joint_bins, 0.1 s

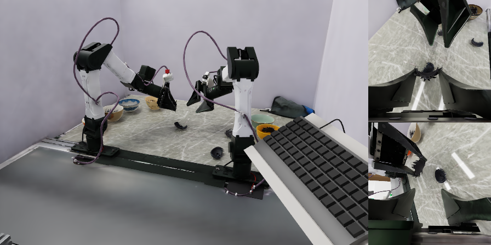R joints 21 107 71 -14 -54 3, 337 -25 131, 6 89 -45, 67 -37 -64, 77. L joints -19 90 45 13 47 25, 331 72 126, 31 -88 -35, -95 -32 -1, 62. Camera -875 -388 592, 87 30 -40, 32 -95 0

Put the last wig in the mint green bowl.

127 125 127 122 134 116 232 126 130 136 115 121 121 161
